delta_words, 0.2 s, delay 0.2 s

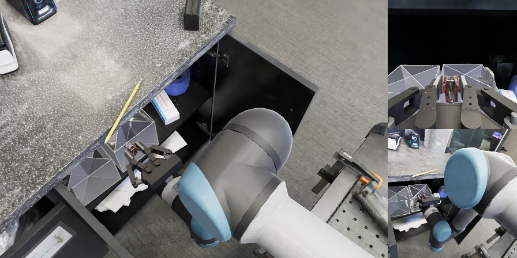R -154 931 423, -67 20 72, 73 0 68, 27. Camera 1154, 0 88 47, 100 0 0

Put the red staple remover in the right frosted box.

R left 83 down 7 away 83 tipaway 1 tipleft 1 close 27
